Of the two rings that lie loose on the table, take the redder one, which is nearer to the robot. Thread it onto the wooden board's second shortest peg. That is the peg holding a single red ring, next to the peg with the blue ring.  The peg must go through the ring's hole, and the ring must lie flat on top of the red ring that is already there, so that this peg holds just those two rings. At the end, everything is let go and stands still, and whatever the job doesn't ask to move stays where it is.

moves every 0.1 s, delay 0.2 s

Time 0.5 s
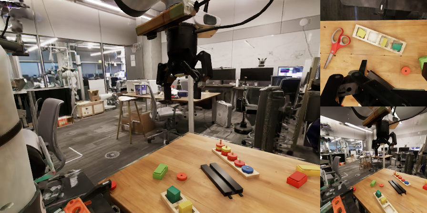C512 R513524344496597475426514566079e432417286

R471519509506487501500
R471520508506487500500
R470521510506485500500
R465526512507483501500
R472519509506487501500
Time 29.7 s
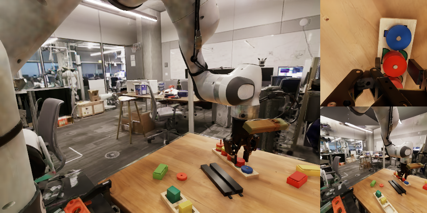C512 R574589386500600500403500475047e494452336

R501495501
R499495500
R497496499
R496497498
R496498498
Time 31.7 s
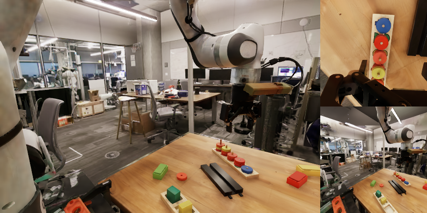C512 R571559385499600501404500474080e484437327

R500502497
hold
R502499501
R501499502
hold
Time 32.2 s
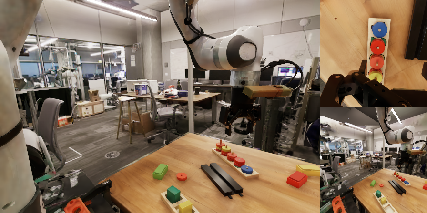C512 R570561383499600500403499474080e484436328

hold
hold
hold
hold
hold
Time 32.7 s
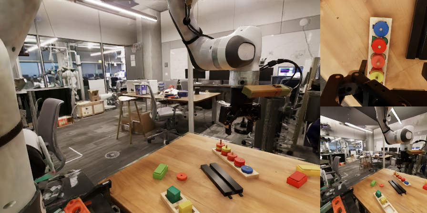C512 R570561383500600500403500474080e483436328

hold
hold
hold
hold
hold
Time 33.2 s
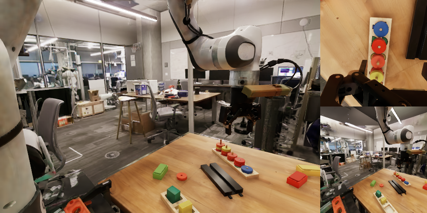C512 R570561383500600500403500475080e483436328

hold
hold
hold
hold
hold
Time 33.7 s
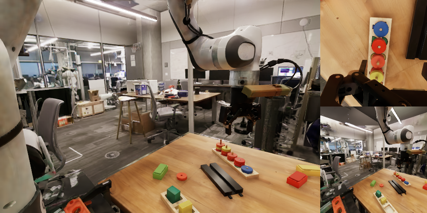C512 R570561383500600500403500475080e483436328

done
